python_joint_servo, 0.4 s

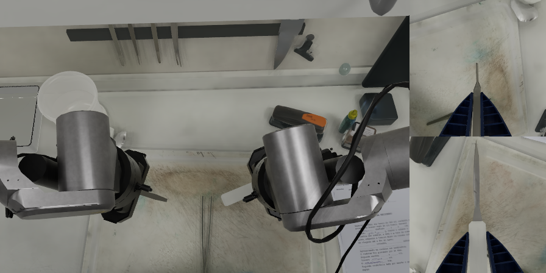R joints -96 -55 100 -122 117 -64 -100, 355 -112 138, 29 -3 -96, -91 -33 -27, 23. L joints -91 63 -96 -120 -106 -59 116, 350 133 142, 19 -6 -98, 93 -31 20, 9. Camera 124 9 881, 41 -1 -91, -4 -100 0
right.servo_j([-1.669, -0.951, 1.738, -2.135, 2.049, -1.116, -1.748])
right.gripper.move(0.023)
left.servo_j([-1.596, 1.098, -1.672, -2.090, -1.850, -1.038, 2.018])
left.gripper.move(0.009)

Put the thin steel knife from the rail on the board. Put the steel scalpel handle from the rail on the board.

right.servo_j([-1.629, -0.777, 1.824, -2.227, 2.243, -1.207, -2.091])
right.gripper.move(0.000)
left.servo_j([-1.480, 1.088, -1.778, -2.328, -2.282, -1.111, 2.339])
left.gripper.move(0.000)
